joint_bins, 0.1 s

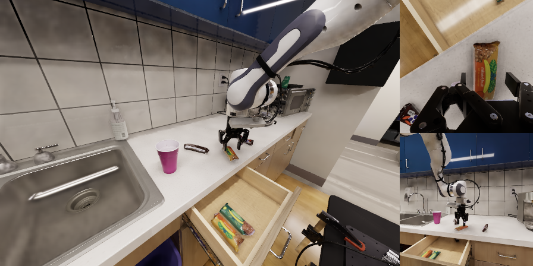R joints -5 24 -4 -117 3 139 19, 583 -96 229, -3 1 -100, 55 84 -1, 67. Camera 313 381 553, 65 -63 -42, -68 -73 3

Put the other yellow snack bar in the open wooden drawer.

128 129 128 128 128 129 128 194
